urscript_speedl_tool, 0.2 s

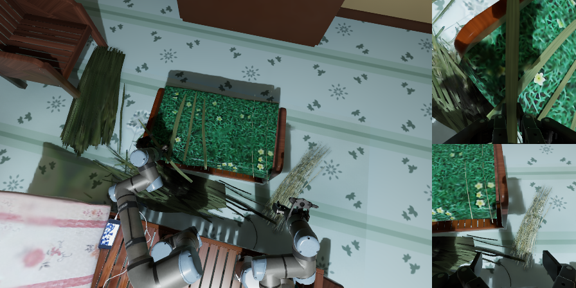R 329 1071 56, 10 89 45, 97 1 -24, 88. L -302 1218 351, 10 93 35, 78 -29 55, 18. Camera 1696, 0 95 31, 100 0 0

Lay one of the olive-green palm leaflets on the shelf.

speedl(in_tool([0.000, 0.000, 0.000, 0.00, 0.00, 0.00]), a=5) # right
rq_move(0) # right
speedl(in_tool([-0.212, -0.113, 0.029, -0.27, 0.18, -0.71]), a=5) # left
rq_move(254) # left
